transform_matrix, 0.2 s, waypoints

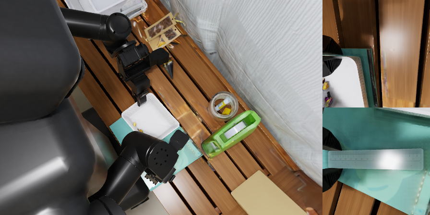R 152 -181 17, -9 -5 -99, 42 -91 0, 30. L 219 74 35, -16 -35 -92, 15 -93 33, 3. Camera 149 -207 1104, 12 20 -97, 87 -49 0
right matrix: 0.902 0.422 -0.094 0.152 0.419 -0.907 -0.047 -0.181 -0.105 0.003 -0.995 0.017; gripper: 0.030
left matrix: 0.975 0.149 -0.162 0.219 0.084 -0.933 -0.349 0.074 -0.204 0.327 -0.923 0.035; gripper: 0.003

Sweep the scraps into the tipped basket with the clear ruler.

right matrix: 0.902 0.421 -0.093 0.152 0.419 -0.907 -0.045 -0.181 -0.103 0.001 -0.995 0.017; gripper: 0.000
left matrix: 0.977 0.154 -0.148 0.225 0.097 -0.937 -0.335 0.077 -0.191 0.313 -0.930 0.033; gripper: 0.000
